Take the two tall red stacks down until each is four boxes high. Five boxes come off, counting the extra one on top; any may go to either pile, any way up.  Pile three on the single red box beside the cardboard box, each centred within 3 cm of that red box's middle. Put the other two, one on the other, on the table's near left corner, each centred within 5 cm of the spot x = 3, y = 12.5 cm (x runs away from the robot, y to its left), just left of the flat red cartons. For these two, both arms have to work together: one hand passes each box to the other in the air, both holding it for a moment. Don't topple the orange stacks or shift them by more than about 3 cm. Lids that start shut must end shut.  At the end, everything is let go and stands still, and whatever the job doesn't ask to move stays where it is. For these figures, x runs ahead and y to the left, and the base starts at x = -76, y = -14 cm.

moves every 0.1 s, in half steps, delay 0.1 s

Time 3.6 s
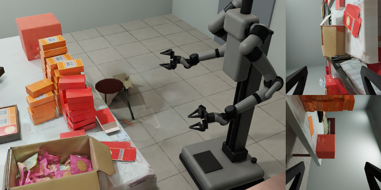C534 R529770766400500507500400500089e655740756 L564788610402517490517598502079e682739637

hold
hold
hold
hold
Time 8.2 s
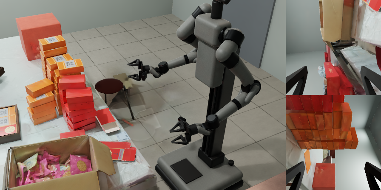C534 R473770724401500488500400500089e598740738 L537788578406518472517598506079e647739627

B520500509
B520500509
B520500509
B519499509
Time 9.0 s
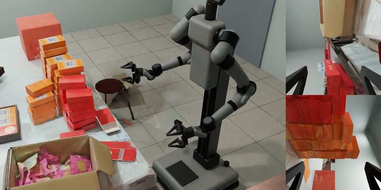C534 R462770714401500484500400500089e587740733 L532788571407518468516598506079e640739624

B520500509
B520499509
B519499509
B519499509
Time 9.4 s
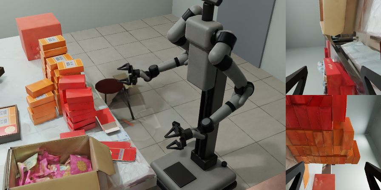C534 R456770708402500482500400500089e581740730 L529788567408518466516598507079e636739622

B519500510
B519500509
B519500509
B519499509
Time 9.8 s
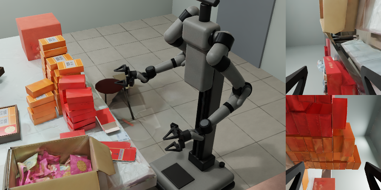C534 R452770703402500480500400500089e576740727 L527788563408518464516598507079e634739620

B519499509
B520499509
B520499509
B520500509
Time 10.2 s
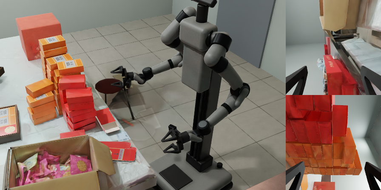C534 R447770698402500478500400500089e571740725 L525788560409518463516598507079e630739619

B520500509
B519500509
B519499509
B519499509
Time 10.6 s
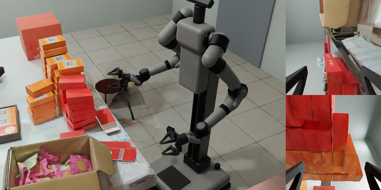C534 R442770692403500476500400500089e565740721 L523788555410518461516598507079e626739616

B519499509
B519499509
B520499509
B520499509
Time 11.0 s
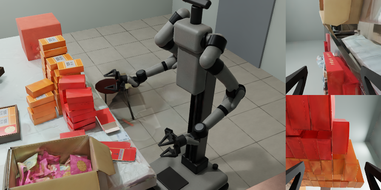C534 R438770687403500474500400500089e560740718 L521788552410518459516598508079e624739615

B520500509
B515500506
B509500503
hold
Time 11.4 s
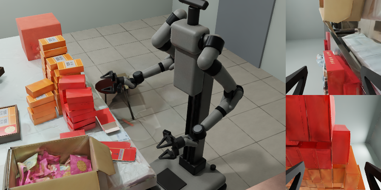C534 R433770682404500472500400500089e556740716 L519788548411518458516598508079e621739613

hold
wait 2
R477468502502504491500
R458434503504506483500
R444404505504506483500
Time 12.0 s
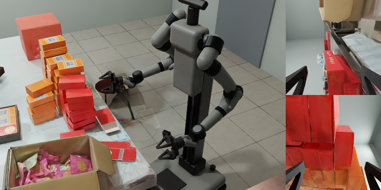C534 R431768682404506474494400498089e555740715 L518788548411518457516598508079e620739613

R445416503504506480500e485508487
R445420500504506480500e473512479
R440418499503508481500
R434440494501506480500
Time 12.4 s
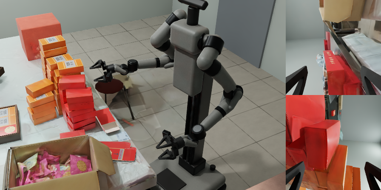C534 R419752683405522479479402494089e551741714 L518788548411518457516598508079e620739613

R430458493503504481500
R440472491502502486500
R437486494502504486500e431502483
R431496491501504483500e423500479
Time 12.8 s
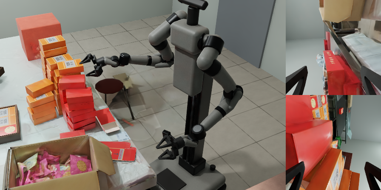C534 R405745681408536482465407493089e536742712 L518788548411518457516598508079e620739613

R434496491502504486500
R435494484502502486500
R429500484501502483500
R435496487503502484500
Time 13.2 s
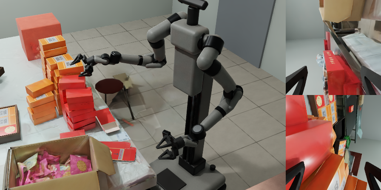C534 R394746680412546485455411493089e523741709 L518788548411518457516598508079e620739613

R435492484503502487500
R431498486503504484500
R437498488503504484500
R434490488503502487500
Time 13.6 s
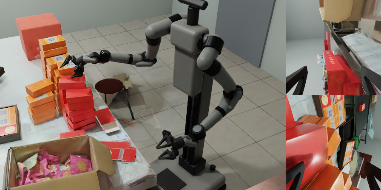C534 R381747678418557488444418493089e508736705 L518788548411518457516598508079e620739613

R429494487503502484500
R434496488503502484500
R435492487503502487500
R431498486503502484500
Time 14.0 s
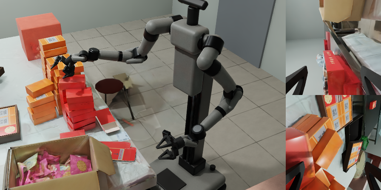C534 R368748676425566491435425493089e493727700 L518788548411518457516598508079e620739613

R438500487502502486500
R458516491502502494500
R474542494
R487552494501498498500
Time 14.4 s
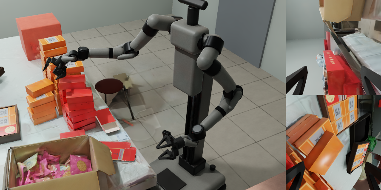C534 R357751674430571493429430494089e482717694 L518788548411518457516598508079e620739613

R515538497
R533506499
R543500505
R548514517e540538542
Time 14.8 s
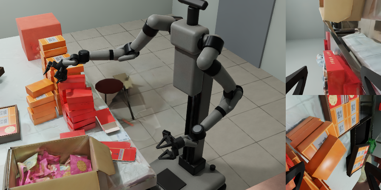C534 R360755672430571492429430492089e484719694 L519788548411518457516598508079e620739613

R548516517e539534541
R549516516
R545480512
R541446514
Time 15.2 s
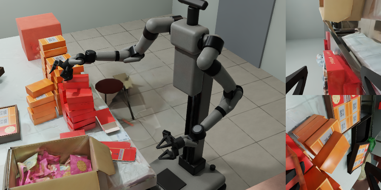C534 R369754674430571493429430492089e491726701 L519788548411518457516598508079e620739613

R548442515498502514500
R558456512497504531500
R546500511499502517500
R549526513498504514500
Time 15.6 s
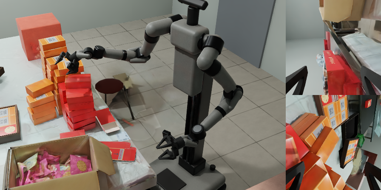C534 R378742676422562492438422493089e501732706 L519788548411518457516598508079e620739613

R554504514497504529500
R565488511496504539500e590536521
R568508519497504534500e591530520
R568508519498504533500
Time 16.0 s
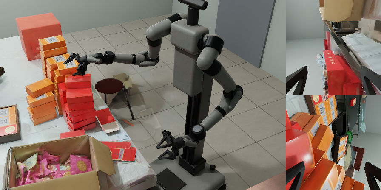C534 R389742677411544493456410496089e516738709 L519788548411518457516598508079e620739613

R569504517497504534500
R572500514497504534500
R573506513498504533500
R552512507499502520500
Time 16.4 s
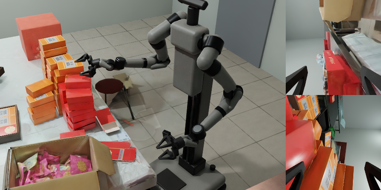C534 R402742681402520495480402498089e532742710 L519788548411518457516598508079e620739613

R552514510498504512494
R563506509498504514494
R561508505498502514500
R562528514499502510495
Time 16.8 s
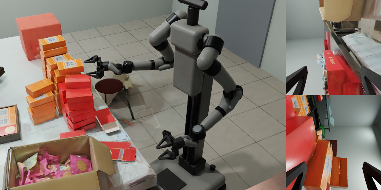C534 R414742682400508496492400499083e544743711 L519788548411518457516598508079e620739613

R565528513501504511495
R559528508499502507500
R532544506
R512556502e508506478
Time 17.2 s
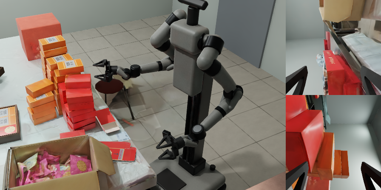C534 R425748685400502498498400499078e554742711 L519788548411518457516598508079e620739613

R504564498500500500500e502510473
R503534497
R498522496
R500522494
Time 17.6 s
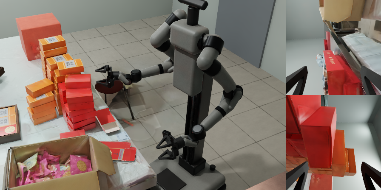C534 R426758686400502499498400499078e555742708 L519788548411518457516598508079e620739613

R500528494
R501524496e501506477
R500520494e501508474
R498512499
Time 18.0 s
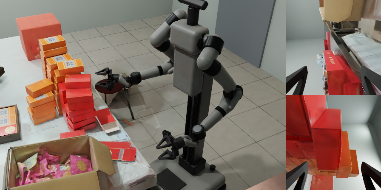C534 R426763685400502498498400499078e554743706 L519788548411518457516598508079e620739613

R499512502
R499512502
R497512500
R498508499e501506477
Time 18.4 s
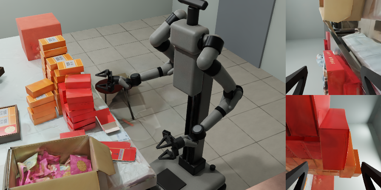C534 R426766685400502499498400499078e554744704 L519788548411518457516598508079e620739613

Re504504480
hold
hold
R499498502
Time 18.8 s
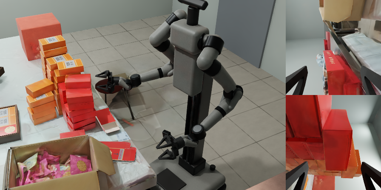C534 R426767685400502499498400500078e554744701 L519788548411518457516598508079e620739613

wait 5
R482498500
R464496499
R454494495499498502492
R454496492497496500492 Le490510521
R454498498498498499491 Le488512524
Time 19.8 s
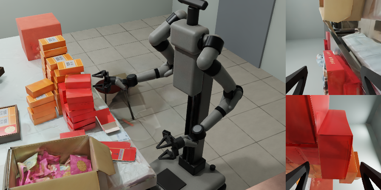C534 R420766685400500498500400498072e549745700 L518788548411517458516598508079e620739613

R453496497e462506483
R471498497498500499460e477504483 L502502504
R490500497496500499460 L500502503
R501502496498500499460
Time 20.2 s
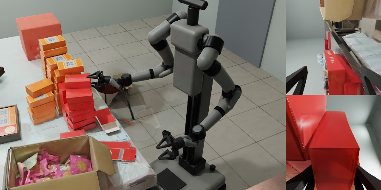C534 R412765684400500497500400499045e542746698 L518788547411517457515599508079e619740615

R501502498498500499462
R503504500498500499462
R501502498498500499462
R508478491
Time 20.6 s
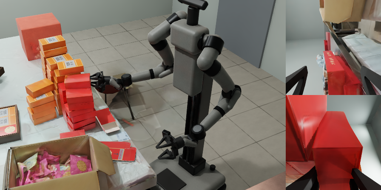C534 R412765684400500497500400499039e542746698 L518788548411517458515598508079e619740615

R516454482498498499490
R527450465500484500490
R535466453502472501490 Le490508518
R540482444502462501490 L495486509500510500500e497504510
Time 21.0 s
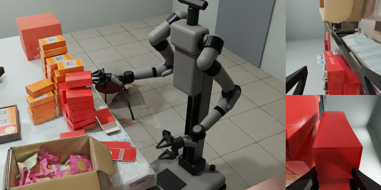C534 R416759680400501491499400499039e547745701 L518788548411518458516598508079e619740615

R540492447500460500490 L487472518502520501500
R540488450500460500490 L483462523499526502500
R539482452499460502490e508488531 L487464518499526502500
R538480446497460503490e503490524 L486462520499528502500
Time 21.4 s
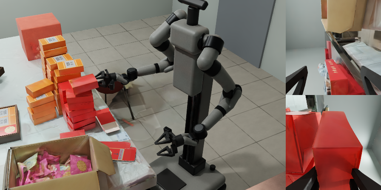C534 R425758668408503460497400498039e550742710 L516784554406518472516598507079e620739614

R539484449497462503490 L484458515499528502500
R540482447499460502490 L483456514497526500500e498496480
R539482449500460503490 L483460517499526502500e493498484
R539482449500460503490e483494517 L483460520499526502500
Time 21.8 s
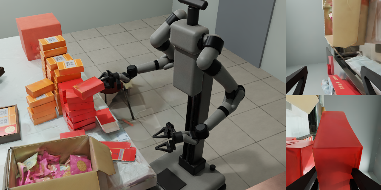C534 R433756657422503437498400498039e549740715 L513777557402518491517598503079e622737608

R539482449497460503490e479498509 L483460520499526502500
R536482452496462502490 L484460518499528502500
R536482449497460500490 L484460518499528502500
R537482447499460502490 L483460520499528502500e484496473
